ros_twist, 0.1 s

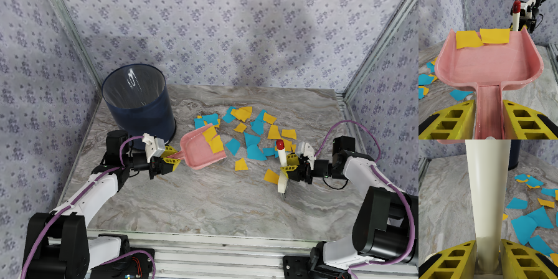R 291 -210 135, 26 88 -40, 96 -29 -4, 23. L 280 149 177, 31 -92 -24, -94 -33 7, 25. Camera -105 16 884, 55 3 -84, 5 -100 -1

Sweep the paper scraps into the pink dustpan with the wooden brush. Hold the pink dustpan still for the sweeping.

right_twist: {linear: {x: -0.001, y: -0.087, z: -0.042}, angular: {x: 0.06, y: 0.01, z: -0.16}}
right_gripper: {position: 0.000}
left_twist: {linear: {x: 0.003, y: -0.022, z: 0.049}, angular: {x: -0.24, y: -0.05, z: 0.03}}
left_gripper: {position: 0.000}
